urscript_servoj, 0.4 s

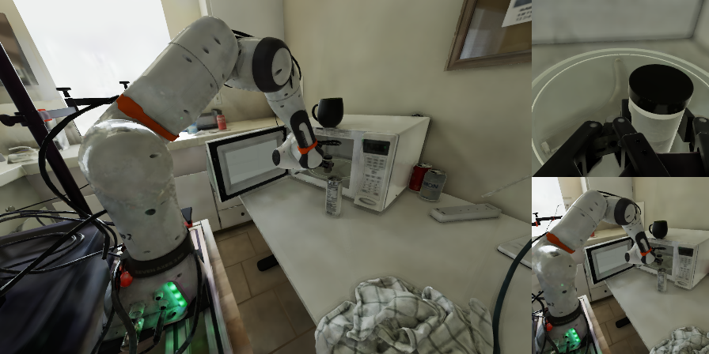R joints 16 50 12 -94 -151 139 -28, 753 311 100, 94 10 -32, 11 -99 1, 44. Camera 93 -385 468, 36 84 -42, 90 -43 -9
servoj([0.2733, 0.8778, 0.2016, -1.6484, -2.6294, 2.4178, -0.4846])
rq_move(129)

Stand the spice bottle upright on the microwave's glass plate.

servoj([0.2736, 0.8787, 0.2015, -1.6467, -2.6308, 2.4178, -0.4838])
rq_move(15)
